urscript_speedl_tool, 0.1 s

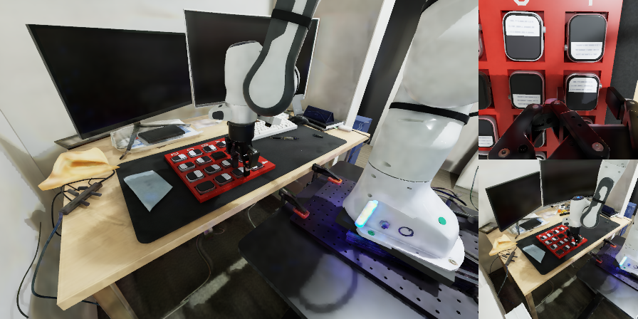R 7 337 500, 0 100 0, 60 0 -80, 55. Camera 368, 0 52 86, 100 -1 0

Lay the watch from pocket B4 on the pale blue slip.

speedl(in_tool([0.001, -0.001, 0.007, 0.00, 0.00, 0.00]), a=5)
rq_move(94)
